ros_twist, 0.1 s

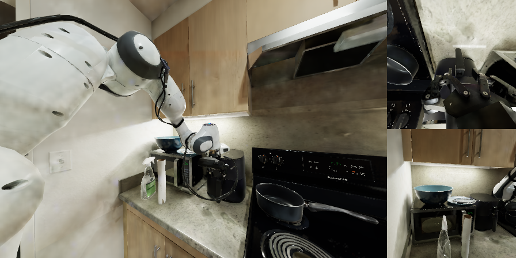R 675 -178 186, 35 -5 -94, 14 99 0, 63. Camera 10 -298 483, 92 38 0, 38 -92 -2

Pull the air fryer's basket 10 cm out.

twist: {linear: {x: 0.067, y: -0.011, z: -0.090}, angular: {x: 0.00, y: 0.00, z: 0.00}}
gripper: {position: 0.064}
